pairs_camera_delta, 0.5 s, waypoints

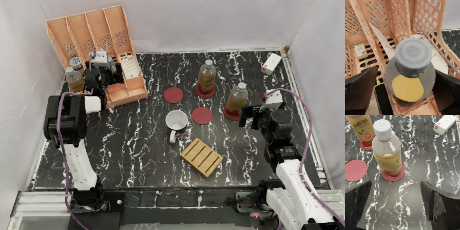R 304 -17 902, -8 -67 74, 99 -10 2, 91. L -277 -205 1083, 9 -77 63, 100 6 -6, 90. Camera 938, -3 -51 -86

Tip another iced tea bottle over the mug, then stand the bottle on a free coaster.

R: position x=+0 y=+0 z=+0 | L: position x=+9 y=+2 z=+3 rotation rx=-0.7 ry=+0.6 rz=+0.8 grip=-40
